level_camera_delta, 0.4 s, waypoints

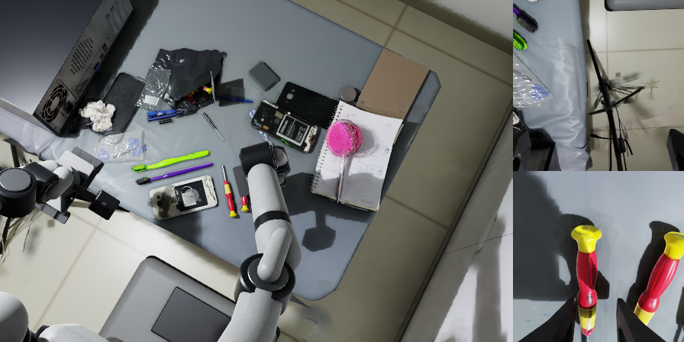R -8 1416 276, -1 100 1, -97 -1 -25, 27. L -364 1246 230, 0 100 -2, -51 -2 -86, 89. Camera 1438, -1 98 21, 100 1 0

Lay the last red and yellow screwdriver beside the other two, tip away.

R472483494508498502501 L500500500500500500499
